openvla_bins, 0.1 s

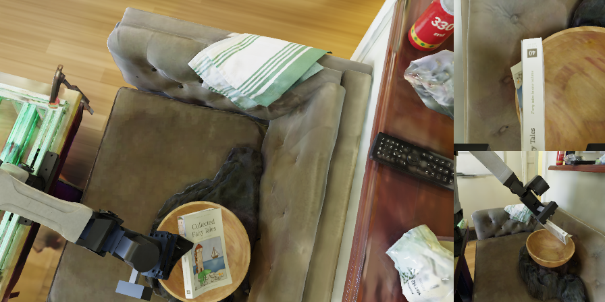R -99 225 915, 62 44 65, -75 9 65, 21. Camera 1023, 0 -26 -97

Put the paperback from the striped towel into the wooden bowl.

126 132 140 128 128 128 0
